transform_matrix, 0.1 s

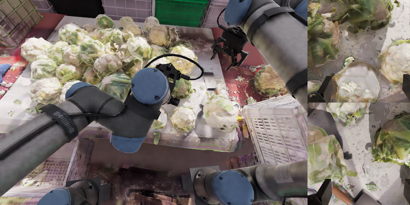R 505 -381 317, -12 17 -98, 82 57 0, 87. L 359 -91 277, 43 -25 -87, -50 -86 0, 87. Camera 70 2 757, 49 -9 -87, -9 -99 5
right matrix: -0.559 0.821 -0.118 0.505 0.803 0.571 0.169 -0.381 0.206 0.000 -0.978 0.317; gripper: 0.087
left matrix: 0.752 -0.502 0.427 0.359 -0.435 -0.865 -0.250 -0.091 0.495 0.003 -0.869 0.277; gripper: 0.087

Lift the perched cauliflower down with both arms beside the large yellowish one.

done
